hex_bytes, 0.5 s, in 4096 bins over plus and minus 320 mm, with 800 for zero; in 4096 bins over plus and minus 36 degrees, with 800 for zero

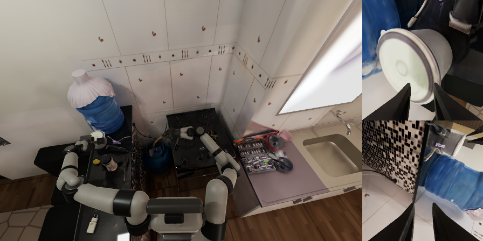R -136 883 590, -88 45 17, -48 -84 -26, 21. L -628 911 562, -10 81 58, 15 59 -80, 26. Camera 1159, -2 77 63, 100 3 0

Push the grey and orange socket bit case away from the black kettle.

800800800800800800C268057F676E8BF807805B17
